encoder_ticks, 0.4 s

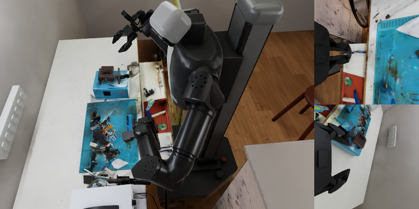R joints 4 -7 -47 -130 31 47 93, 374 -442 205, 76 32 -57, 39 -92 0, 92. L joints -63 56 -108 -125 150 10 70, 157 155 0, -26 -1 -96, 4 -100 0, 6. Camera 221 716 1107, -6 -61 -79, -100 9 0
2094,1966,1512,564,2396,2586,3107,92,1326,2689,819,624,3754,2166,2841,6

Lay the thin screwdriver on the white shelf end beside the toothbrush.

2094,1966,1512,564,2396,2586,3107,92,1315,2736,805,640,3723,2237,2809,0
